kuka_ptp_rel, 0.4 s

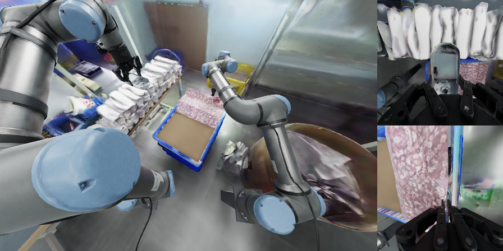R joints -71 -156 -26 -103 104 -49, 790 -105 61, -30 14 -94, 86 -39 -34, 9. L joints -70 -93 -75 -102 90 -46, 522 351 408, 0 0 -100, 91 -42 0, 67. Camera 66 -1 761, 49 11 -87, 10 -99 -7

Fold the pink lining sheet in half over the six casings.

R: PTP_REL {A1 -0.11, A2 -0.69, A3 0.82, A4 -0.18, A5 -0.03, A6 -0.11}
R: GRIP(0.1)
L: GRIP(53.6)
